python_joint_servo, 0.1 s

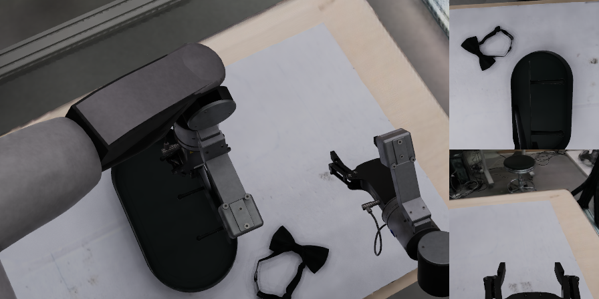R joints -16 12 -5 -107 9 29 3, 465 -186 127, 84 18 -51, 20 -98 -2, 70. L joints -109 16 131 -82 -16 -19 -60, 441 77 221, 0 2 -100, -30 96 2, 16. Camera 114 84 1173, 34 -5 -94, -14 -99 0
right.servo_j([-0.288, 0.215, -0.085, -1.862, 0.155, 0.501, 0.055])
right.gripper.move(0.070)
left.servo_j([-1.904, 0.277, 2.293, -1.425, -0.279, -0.329, -1.040])
left.gripper.move(0.016)

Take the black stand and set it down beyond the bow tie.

right.servo_j([-0.315, 0.192, -0.148, -1.857, 0.127, 0.400, 0.054])
left.servo_j([-1.875, 0.266, 2.259, -1.375, -0.427, -0.090, -1.084])
left.gripper.move(0.000)
